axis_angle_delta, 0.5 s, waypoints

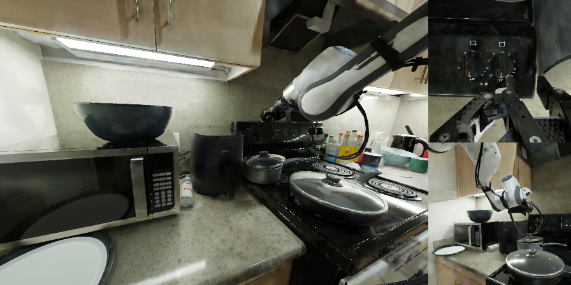R 750 -70 297, 80 -7 -59, 7 100 -3, 32. Camera 262 427 331, 88 -42 -21, -42 -91 3

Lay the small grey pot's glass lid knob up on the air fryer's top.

position: -5.4 0.3 -10.4; rotation: -0.91 0.39 -0.17 11.9; gripper: 8.0
